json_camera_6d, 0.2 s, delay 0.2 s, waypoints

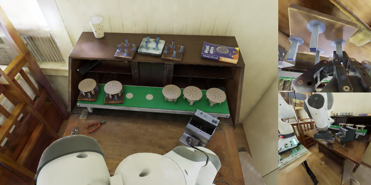R 144 346 833, -31 3 95, -87 41 -29, 13. Camera 947, -4 -63 -77
{"arm": {"position": [0.144, 0.346, 0.833], "rotation": [0.397, 0.913, 0.096, -0.865, 0.407, -0.293], "gripper": 0.013}}

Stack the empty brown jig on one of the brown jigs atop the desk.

{"arm": {"position": [0.144, 0.331, 0.817], "rotation": [0.402, 0.910, 0.102, -0.861, 0.414, -0.297], "gripper": 0.000}}
